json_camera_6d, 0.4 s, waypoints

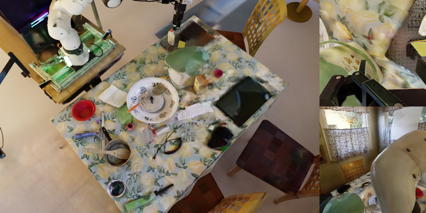R 111 -520 1534, -13 79 60, 38 -52 77, 77. Camera 1369, 0 -44 -90
{"arm": {"position": [0.111, -0.520, 1.534], "rotation": [-0.917, -0.322, 0.234, 0.378, -0.518, 0.767], "gripper": 0.077}}

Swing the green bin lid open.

{"arm": {"position": [0.141, -0.498, 1.519], "rotation": [-0.986, -0.077, 0.147, 0.164, -0.328, 0.930], "gripper": 0.080}}
